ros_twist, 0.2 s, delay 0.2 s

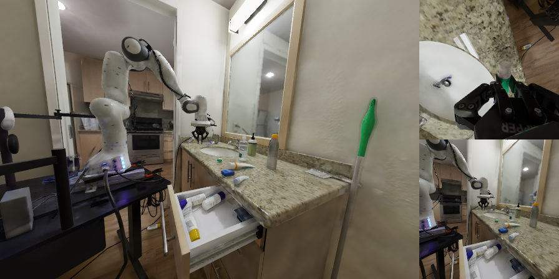R 231 478 87, -10 13 -99, -81 -58 1, 22. Camera 829 -219 232, -58 80 -13, 80 59 5

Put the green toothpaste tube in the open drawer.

twist: {linear: {x: 0.201, y: -0.207, z: 0.001}, angular: {x: -0.01, y: 0.00, z: -0.82}}
gripper: {position: 0.000}
